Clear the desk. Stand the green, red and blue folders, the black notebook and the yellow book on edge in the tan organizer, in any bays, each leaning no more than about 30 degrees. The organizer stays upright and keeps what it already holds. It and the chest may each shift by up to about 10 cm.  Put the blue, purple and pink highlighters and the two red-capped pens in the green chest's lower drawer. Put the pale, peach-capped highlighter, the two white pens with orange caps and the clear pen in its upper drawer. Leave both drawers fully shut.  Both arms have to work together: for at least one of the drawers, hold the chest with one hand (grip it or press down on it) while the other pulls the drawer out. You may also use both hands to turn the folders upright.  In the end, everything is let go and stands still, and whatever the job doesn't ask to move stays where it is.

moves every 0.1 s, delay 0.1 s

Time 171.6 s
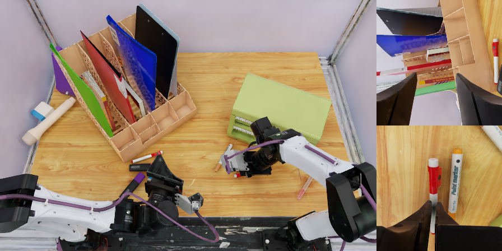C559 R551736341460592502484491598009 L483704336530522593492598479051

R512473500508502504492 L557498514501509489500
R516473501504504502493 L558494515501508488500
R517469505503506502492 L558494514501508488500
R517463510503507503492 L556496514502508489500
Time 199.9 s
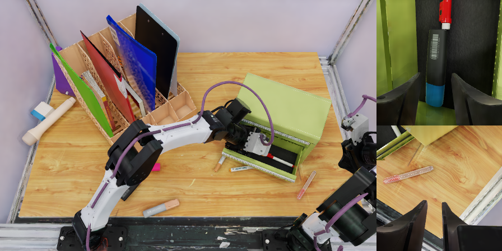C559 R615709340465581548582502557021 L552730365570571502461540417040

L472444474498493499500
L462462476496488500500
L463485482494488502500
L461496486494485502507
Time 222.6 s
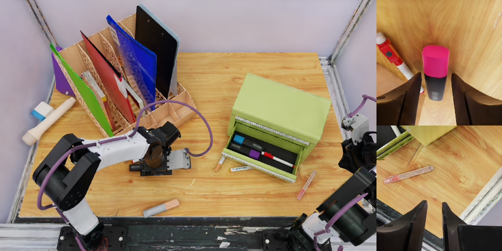C559 R615709340466581548582501557022 L466741347502599515505515401039

L503496502
L501498500
hold
hold
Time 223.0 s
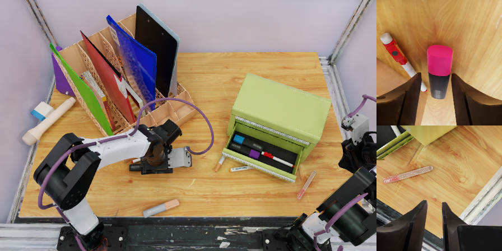C559 R615709340466581548582501557022 L467740348502599515505515401039

hold
hold
hold
L501500500500500499461
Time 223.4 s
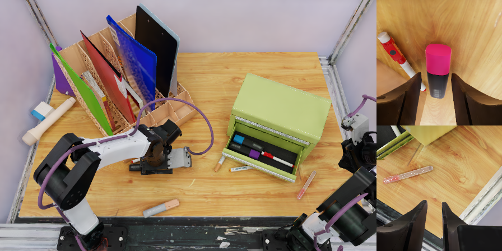C559 R615709340466581548582501557022 L467740348501599514505514401039

L501500500500500499461
L501500500500500499474
L501500500500500499474
L501500500500500499474
L502483499506501494490
L503466498511501489490
L517457499513503487490
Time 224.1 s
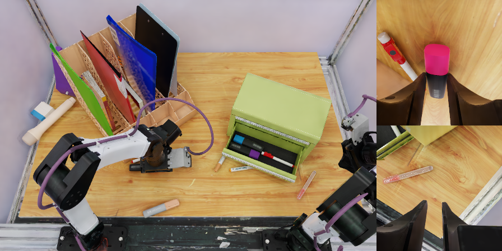C559 R615709340466581548582501557022 L467739348503599515505515401027

L531454502513506487490
L542469503508508491490
L545480504504508495490
L545485506503507496490
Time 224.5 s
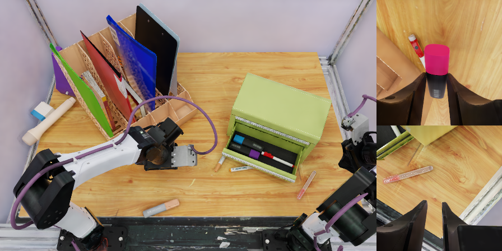C559 R615709340466581548582501557022 L476727348517595526499526404027

L530491504502503498490
L531491504502503497490
L533489505502504497490
L543485507503505496490
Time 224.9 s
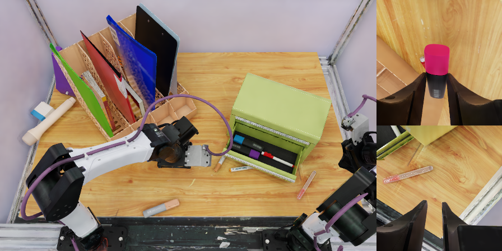C559 R615709340466581548582501557022 L486725349520594526492528404027

L534488505502504496490
L533489504502504496490
L533489504502505497490
L543486507503506496490
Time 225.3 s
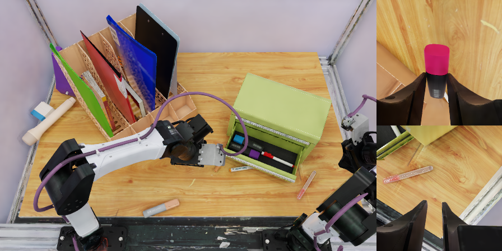C559 R615709340466581548582501557022 L498721350525593526487530405027

L534489506502505496490
L534489504502506497490
L534488504502507497490
L543485506503508496490
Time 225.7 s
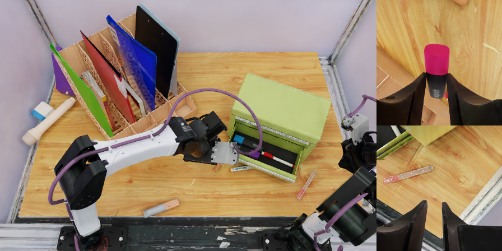C559 R615709340466581548582501557022 L509719352530592525482531407027

L534488504503506497490
L533489503503507497490
L534488504502507497490
L543486506503508496490
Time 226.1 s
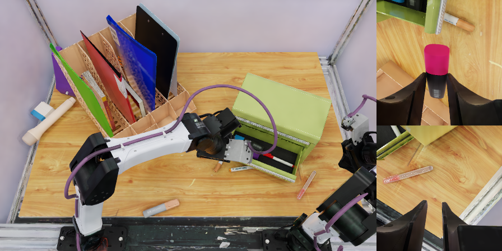C559 R615709340466581548582501557022 L520716353534591525476534409027

L534489505502506497490
L533490502502507497490
L533489502502508498490
L542485505503509497490
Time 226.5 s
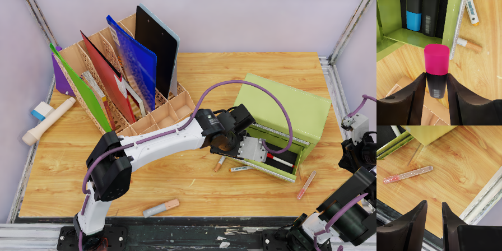C559 R615709340466581548582501557022 L531713355538589523471536411027

L534488503502507497490
L533495503502507498490
L532500505501507498490
L530499507502506498490
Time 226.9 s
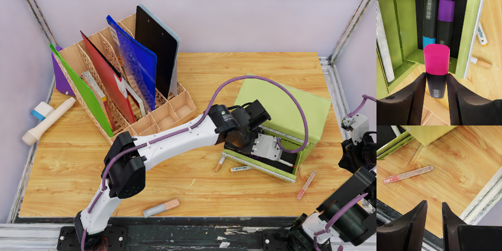C559 R615709340466581548582501557022 L543710356543588522465538414027

L526512510502505498490
L519522510501504499490
L514517509501503499490
L515518513502501497490
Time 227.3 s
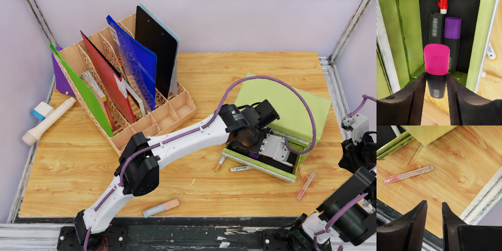C559 R615709340466581548582501557022 L549715358543588520461538416027

L515514514502501495490
L515512516503500494490
L513514516503500495490
L508512514502499496490
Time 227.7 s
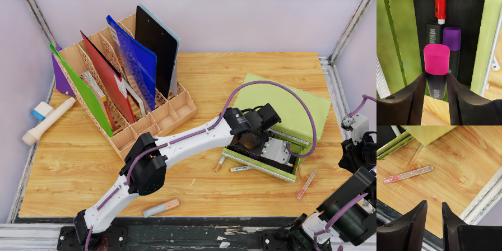C559 R615709340466581548582501557022 L552721359544588519459538417027

L506512514502499497490
L504511513501498498490
L504512513
L504513513
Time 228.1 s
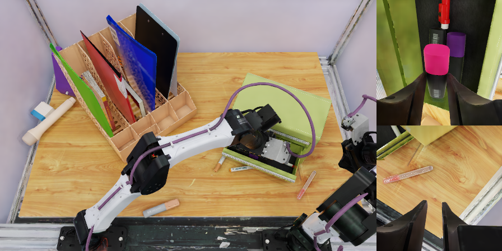C559 R615709340466581548582501557022 L553724361544588519459539417027

L505510513501499497490
L506507514502499496490
L505507513502499497490
L504506511502499497490
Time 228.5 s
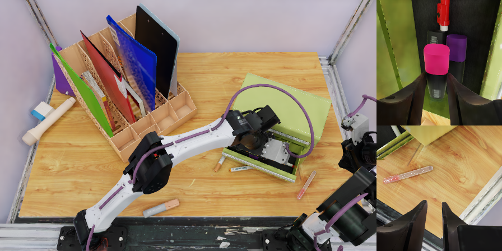C559 R615709340466581548582501557022 L554726362544588519459539417027

L503506509
L502506509
L501507508
L501507508
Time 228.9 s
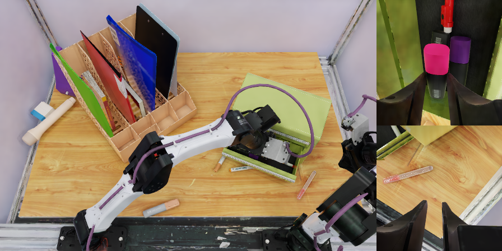C559 R615709340466581548582501557022 L554726363545587520459540418027

L500507507
L499506505
L498506503
L498506500
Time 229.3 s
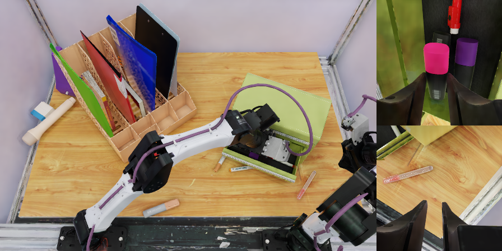C559 R615709340466581548582501557022 L555727365547586521461542418027

L497505499
L497505499
L497504499
L497503499
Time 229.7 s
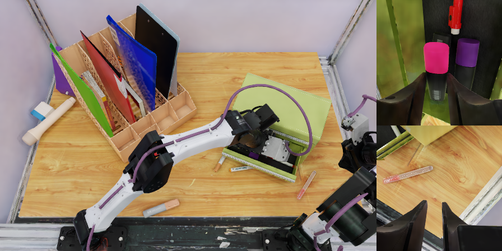C559 R615709340466581548582501557022 L555727365547585521461542418027

L497503499
L498502499
L498502499
L498501499
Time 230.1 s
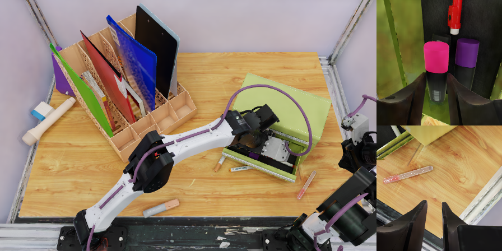C559 R615709340466581548582501557022 L555728365547586521461542418027

L498500499
L498500499
hold
hold
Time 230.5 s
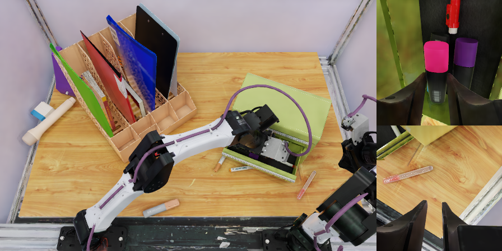C559 R615709340466581548582501557022 L555728365546586521460541418027

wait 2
L501498500
L501498500
L501498500500499500514
L501498500500499500514
L501497500500499499513
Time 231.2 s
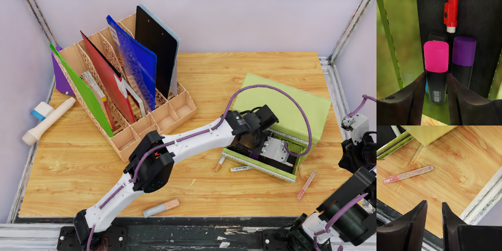C559 R615709340466581548582501557022 L554729365546587521460541418027

L504493501
L504494500
L503494501
L503494500
L503494500
L503494501
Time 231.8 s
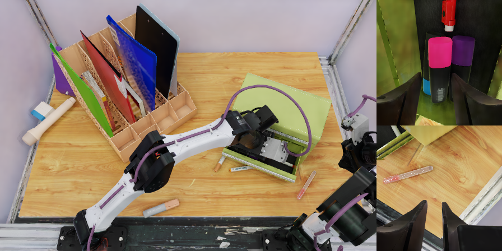C559 R615709340466581548582501557022 L554730365545587520460539417039

L500477493
L496459486
L490446480
L484432477501499499500
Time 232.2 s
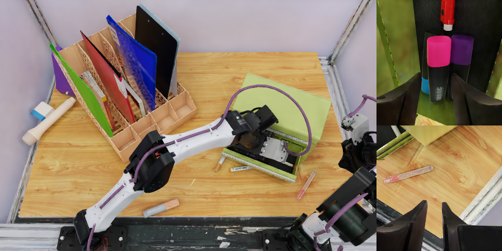C559 R615709340466581548582501557022 L553729364543588519461538416039

L475433480502495497494
L465443484502491497494
L466462490502491498495
L462480496501489500492
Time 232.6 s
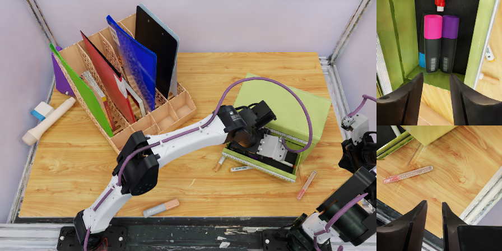C559 R615709340466581548582501557022 L546715358543588520465536414034

L462493501501487501492
L454501504500484501494
L466493508502487499500
L468486510504487496500
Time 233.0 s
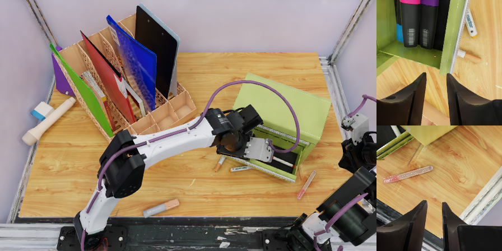C559 R615709340466581548582501557022 L535717355536591520471531409026

L470483510505486495500
L461489507504485497500
L470488507504488497500
L469489509504487497500
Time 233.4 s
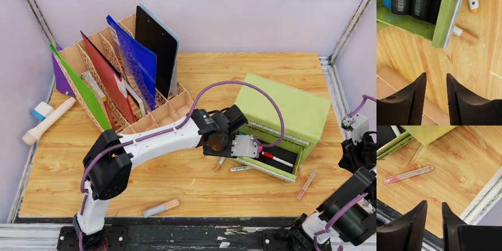C559 R615709340466581548582501557022 L521719355531592523484529406026

L467492509503487498500
L458496507502485499500
L467493507503488499500
L467492507504487498500
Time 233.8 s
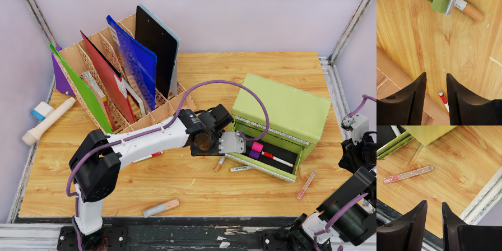C559 R615709340466581548582501557022 L510720356527593525496527404026

L466493507504487498500
L457497506502485500500
L466495507503488500500
L466495507503488500500
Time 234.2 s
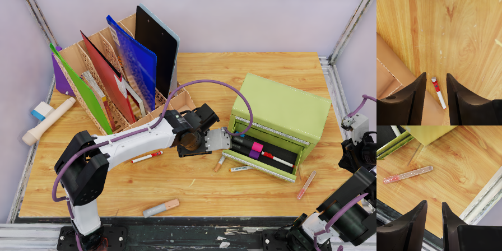C559 R615709340466581548582501557022 L501721356523593527507526404026

L464498505503488500500
L456500504502486501500
L465497506503488500500
L466497507503488500500
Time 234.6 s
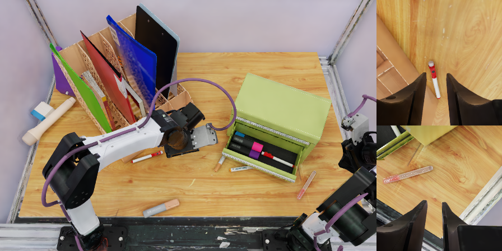C559 R615709340466581548582501557022 L488723357517594528521524405026

L468498505503489501500
L465501504502489501500
L467500504502490502500
L477497504503493501500
